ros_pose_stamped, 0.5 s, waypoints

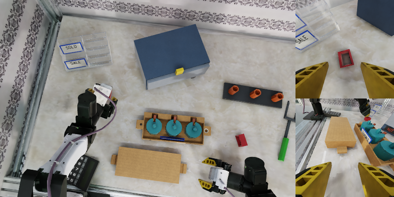R 162 -125 51, 14 86 -48, 99 -12 8, 58. L 400 288 51, 73 -5 -68, -22 -96 -16, 69. Camera 188 83 946, 24 3 -97, 13 -99 0
right_pose: {position: {x: 0.1618, y: -0.1251, z: 0.0512}, orientation: {x: -0.629, y: -0.589, z: -0.402, w: 0.309}}
right_gripper: {position: 0.0575}
left_pose: {position: {x: 0.3996, y: 0.2883, z: 0.0515}, orientation: {x: -0.906, y: 0.135, z: -0.400, w: 0.031}}
left_gripper: {position: 0.0690}

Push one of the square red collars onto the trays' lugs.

right_pose: {position: {x: 0.1616, y: -0.1249, z: 0.0513}, orientation: {x: -0.629, y: -0.589, z: -0.402, w: 0.310}}
right_gripper: {position: 0.0570}
left_pose: {position: {x: 0.4057, y: 0.2780, z: 0.0809}, orientation: {x: -0.886, y: 0.345, z: -0.304, w: 0.059}}
left_gripper: {position: 0.0697}
